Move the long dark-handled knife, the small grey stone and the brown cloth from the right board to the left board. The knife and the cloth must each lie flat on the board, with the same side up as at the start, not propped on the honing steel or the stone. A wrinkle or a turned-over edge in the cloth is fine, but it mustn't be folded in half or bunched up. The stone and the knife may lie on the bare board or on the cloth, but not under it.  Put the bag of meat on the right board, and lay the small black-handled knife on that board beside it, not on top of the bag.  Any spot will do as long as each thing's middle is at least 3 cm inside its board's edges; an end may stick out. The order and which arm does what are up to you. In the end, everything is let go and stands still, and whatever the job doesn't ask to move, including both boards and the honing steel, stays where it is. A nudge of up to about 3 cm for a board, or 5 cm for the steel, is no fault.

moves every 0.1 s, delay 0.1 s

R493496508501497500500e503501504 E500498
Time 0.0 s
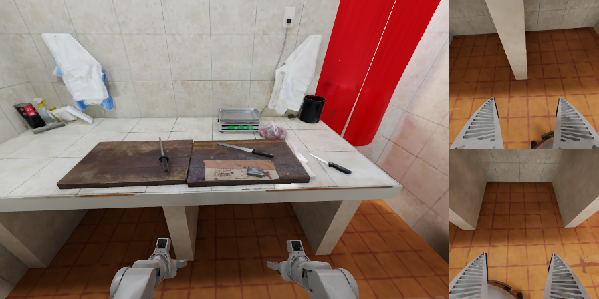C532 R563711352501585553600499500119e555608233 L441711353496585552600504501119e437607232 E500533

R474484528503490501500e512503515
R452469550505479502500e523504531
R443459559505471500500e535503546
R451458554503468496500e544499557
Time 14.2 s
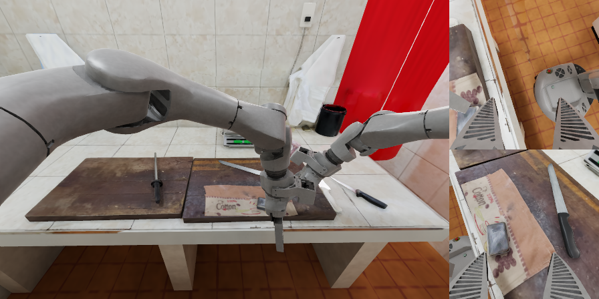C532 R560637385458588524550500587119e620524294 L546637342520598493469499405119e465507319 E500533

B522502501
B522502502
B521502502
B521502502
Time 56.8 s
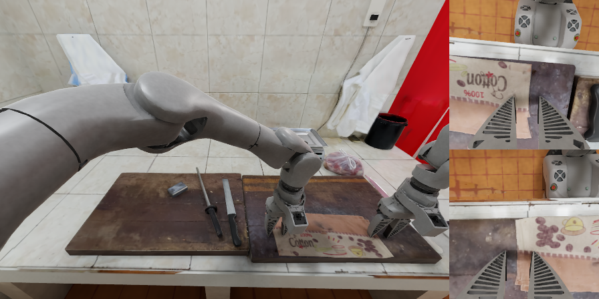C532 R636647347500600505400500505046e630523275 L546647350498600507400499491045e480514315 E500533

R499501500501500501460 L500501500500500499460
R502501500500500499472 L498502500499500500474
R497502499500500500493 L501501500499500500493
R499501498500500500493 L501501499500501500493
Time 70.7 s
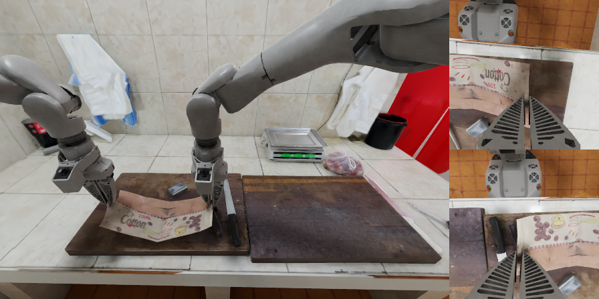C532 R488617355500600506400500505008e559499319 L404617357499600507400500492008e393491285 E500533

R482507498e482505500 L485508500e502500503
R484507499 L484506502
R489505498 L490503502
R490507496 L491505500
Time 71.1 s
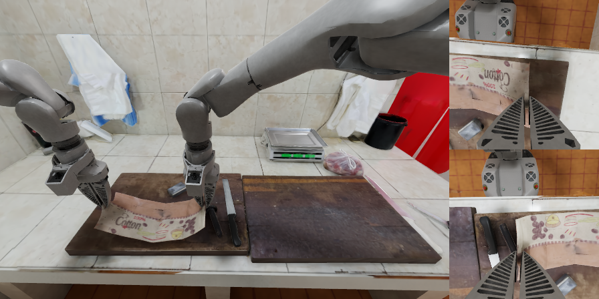C532 R483619356500600506400500505008e554502319 L399620357499600507400500492008e393492286 E500533

R488508497 L489507501
R486509497 L486510501
R486509497 L486510500
R485509496 L486510499e503501505
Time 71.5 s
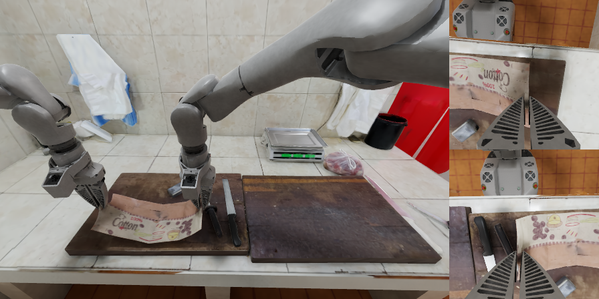C532 R480622356500600506400500506008e551505320 L396622358499600507400500492008e393493286 E500533

R484508496 L486509500e504500505
R484508497 L485506505
R486507497 L488505504
R489508496 L489508502
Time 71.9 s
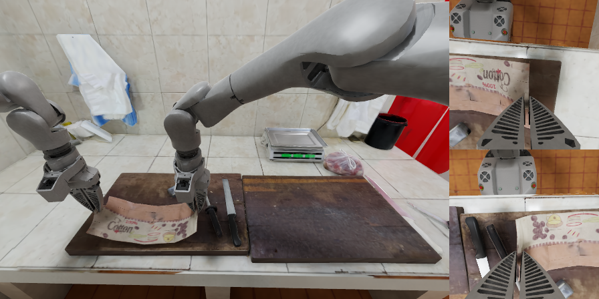C532 R476625356500600506400500506008e548509320 L390626357499600507400500492008e394494288 E500533

R490510496 L489511502
R491509497e496516502 L490511501
R494511498e498516502 L492512502
R497514498 L493513502
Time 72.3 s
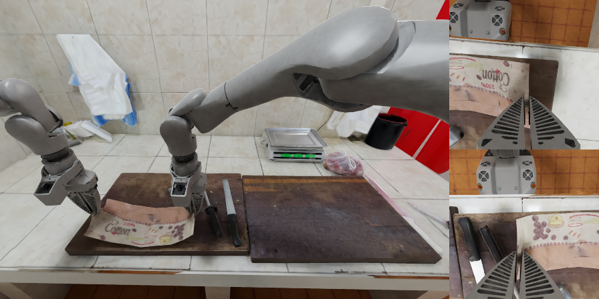C532 R474629356500600506400500505008e546513320 L387630357499600507400500492008e394496289 E500533

R499515498 L493514502
R501514499 L493513502
R501513499 L494513502
R500513498 L495512502
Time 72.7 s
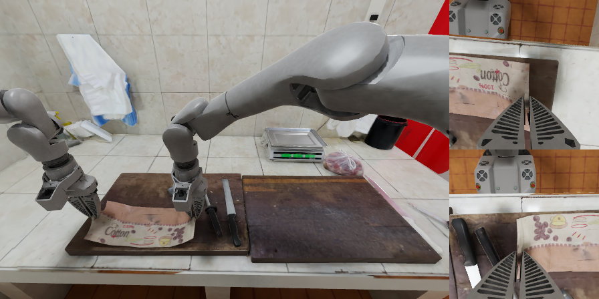C532 R474634356500600506400500505008e546517321 L386635357499600507400500492008e394499291 E500533

R500512499 L496511502
R500511499e502513501 L496510502
R500509499e503514502 L496509503
R498508497 L496507503
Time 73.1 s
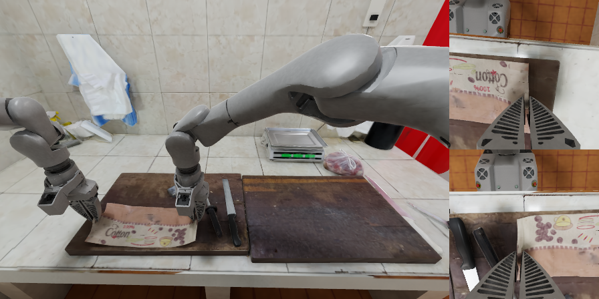C532 R475638356500600506400500505008e547520321 L385639357499600507400500492008e394501292 E500533

R498507497 L497507502
R497506498 L497506502
R497506499 L497506502
R498506499 L497505503
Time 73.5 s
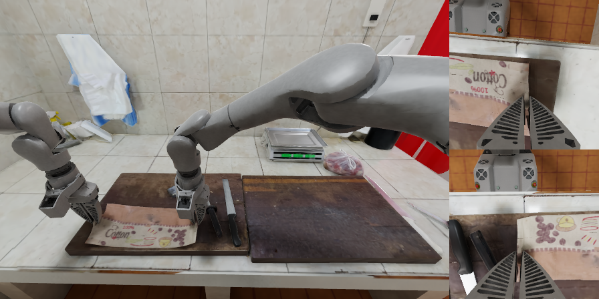C532 R475640355500600505400500505008e547522322 L384642357499600506400500492008e394502293 E500533

R499506500 L498504503
R499505500 L498504503
R499504500 L497504503
R499504499e502510501 L497503503
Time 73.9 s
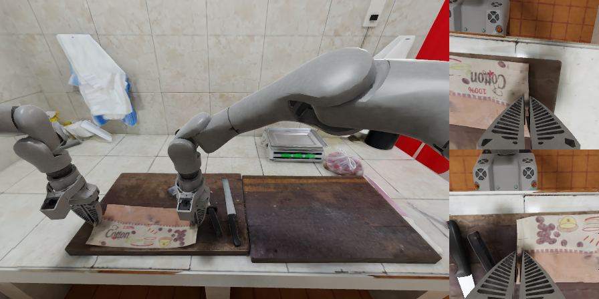C532 R475642355500600505400500505008e547524322 L384643357499600506400500492008e394503293 E500533

R499504499e502511501 L498503503
R498504497 L498502502
R497503498 L498502502
R496502499 L498503502
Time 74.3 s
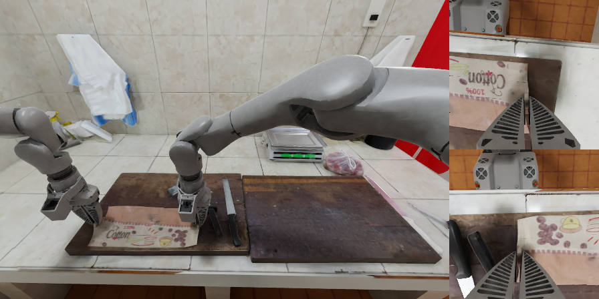C532 R476644356501600505400500505008e548526322 L384644357499600507400500492008e394503294 E500533

R496502499 L498503502
R496502499 L497503502
R497502499 L497502503
R497502500 L498502503
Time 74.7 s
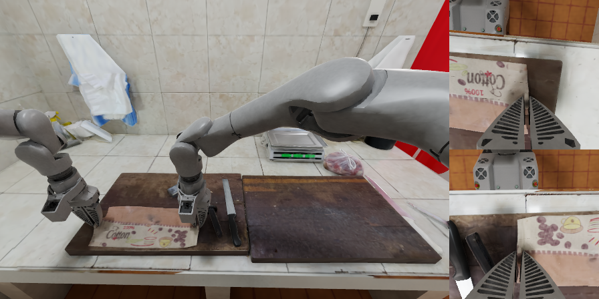C532 R476645355500600505400500505008e548526322 L383645357499600506400500492008e394504294 E500533

R498503500 L498503503
R498504499 L498503503
R499503499 L498502502
R498502499 L498500502
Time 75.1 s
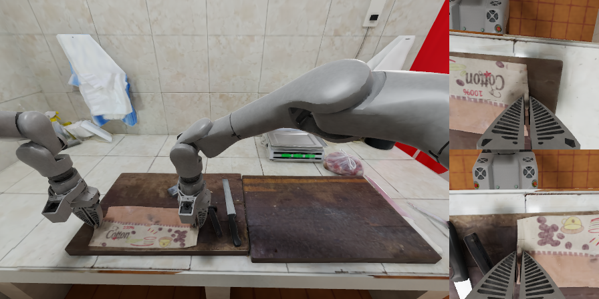C532 R476645355500600505400500505008e548527322 L383646357499600506400500492008e394504295 E500533

R498501500e500506500 L498500502
L498500502
R497500499 L498500502
R497499499 L498500502
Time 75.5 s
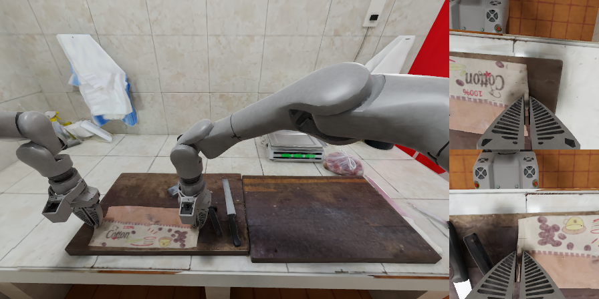C532 R476646356500600506400500505008e549528322 L383646357499600507400500492008e394504295 E500533

R497499499
R498499498
hold
hold
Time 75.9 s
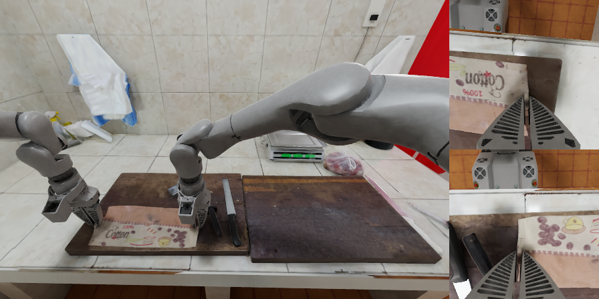C532 R476646356500600506400500505008e549528322 L383646358499600507400499492008e394504295 E500533

R499500500500500500540 L500500500500500500540
R500500500500500500540 L501499500500500500540
R500494500500500500531 L501493500500500500531
R500488500500500500507 L501487500500500500507
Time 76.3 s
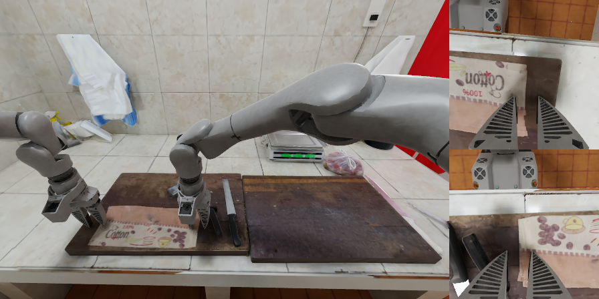C532 R476645355500600505400500506043e549528322 L383646358499600507400499492043e394504294 E500533

R500483501 L501485499
R500483502 L501485499
R500483502 L501485498
R500483501 L501485498
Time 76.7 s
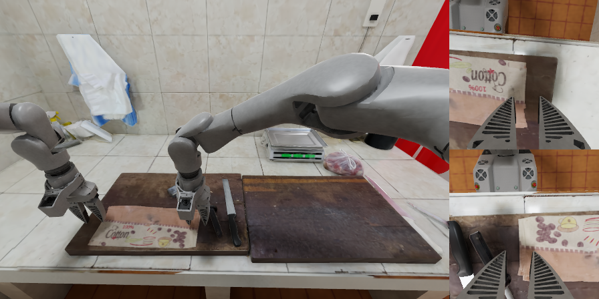C532 R476640355500600505400500506047e549525322 L382640359499600508400499492047e394502293 E500533

R500483501 L501485497
R501483501 L501484497
R501483500 L502484498
R500483500e499483498 L502484498
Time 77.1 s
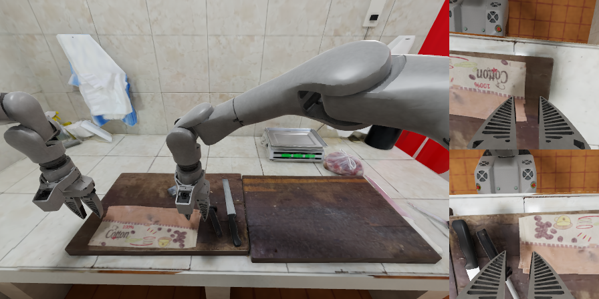C532 R476633355500600505400500506047e550520322 L382634358499600508400499492047e394499291 E500533

R500483500e498482498 L501485498
R502484502 L501485498
R502485502 L501485498
R502491501 L501490498e504492500
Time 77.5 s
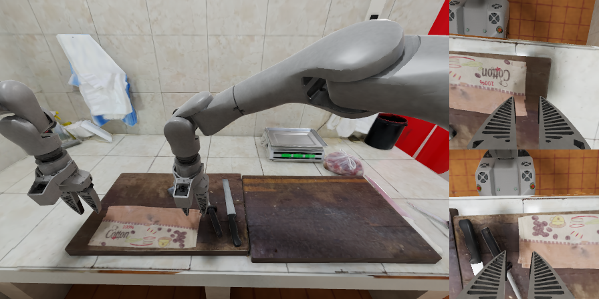C532 R476628355500600505400500506047e550516322 L383628358499600507400499492047e394496289 E500533

R500495500 L500496498e504494501
R500498499 L502497502
R500498499 L502498501
L502499500
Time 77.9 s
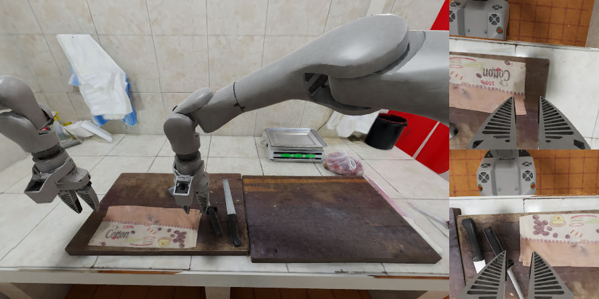C532 R476627356500600506400500506047e550515322 L382627358499600507400499492047e394495289 E500533

hold
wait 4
B502497495
B505493490
B508489487
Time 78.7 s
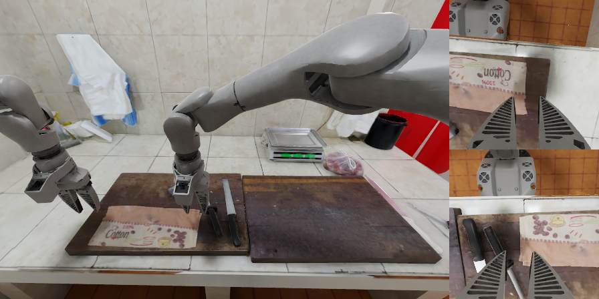C532 R476626355500600505400500506047e551515322 L383627358499600507400499492047e395494290 E500533

B511485484
B512483483
B513482483
B513482483
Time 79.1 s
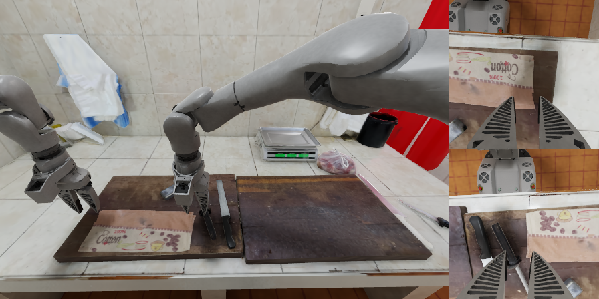C533 R477631358500600505400500507047e551520324 L384632362499600507400499493047e395500293 E500533

B513482483
B513482483
B514482483
B514482483
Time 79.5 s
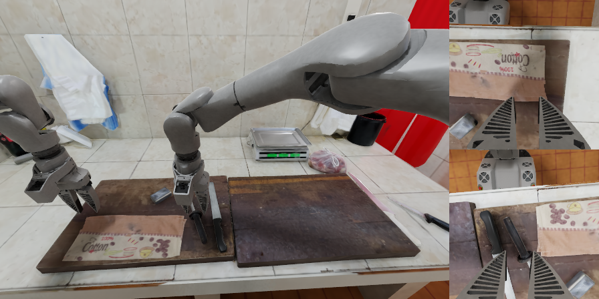C533 R480629354500600505400500506047e555518320 L387630357499600507400499493047e399497289 E500533

B514481483
B514481483
B514481483
B514481483
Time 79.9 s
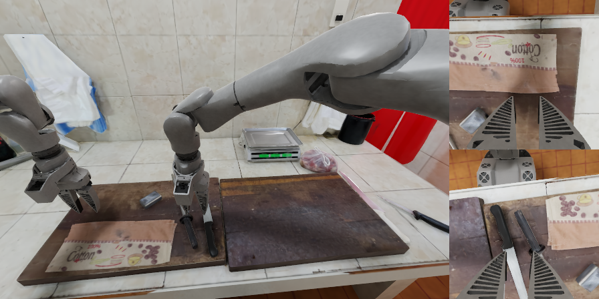C532 R479632355500600505400500507047e553520321 L386632359499600507400499493047e397500290 E500533

B513482483
B513482483
B513482483
B514482483
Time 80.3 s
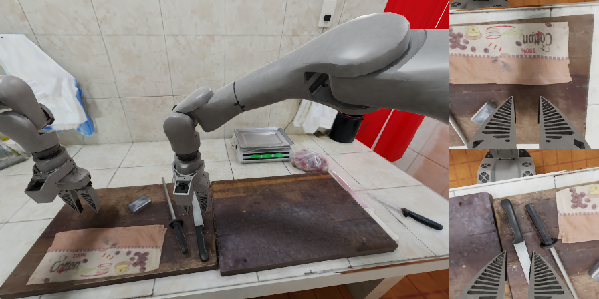C532 R478630355500600505400500506047e553518321 L385630358499600507400499493047e397498289 E500533

B514482483
B514482483
B514482483
B514482483
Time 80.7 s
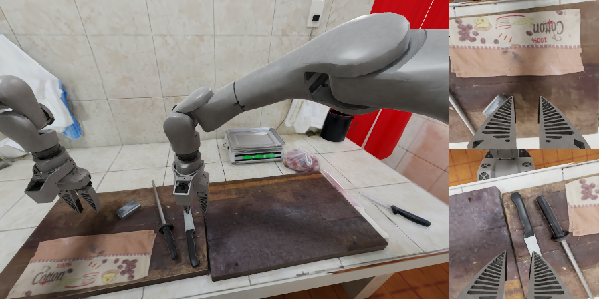C532 R480628351500600505400500506047e555517317 L387629354499600507400499492047e399497285 E500533

B514482483
B514481483
B514481483
B514481483
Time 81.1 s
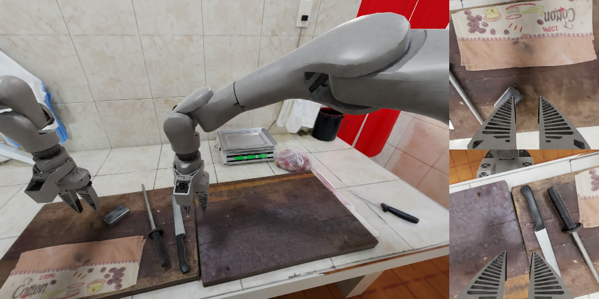C533 R476630354500600505400500506047e551519320 L383631357499600507400499493047e395498289 E500533

B514482483
B514482482
B513482483
B513482482
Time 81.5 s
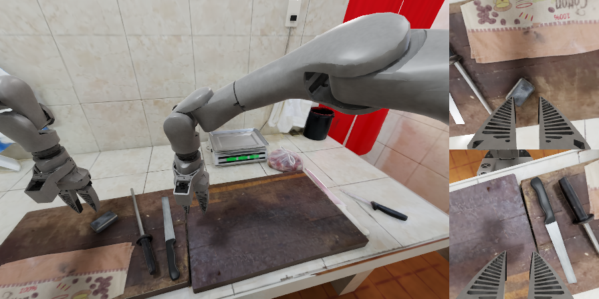C532 R478630355500600505400500506047e553518320 L385630358499600507400499493047e397498289 E500533

B514482483
B514482483
B514482483
B514482483
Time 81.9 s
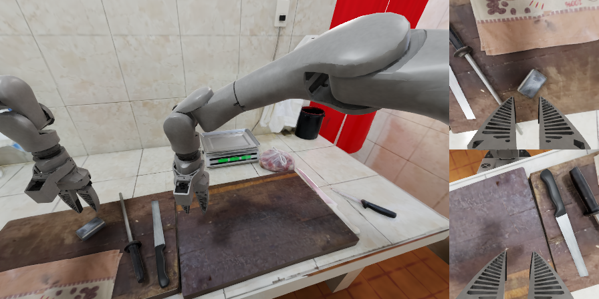C532 R482630354500600505400500507047e556519320 L389631358499600507400499493047e400498289 E500533

B514482483
B514482483
B514482483
B514482482
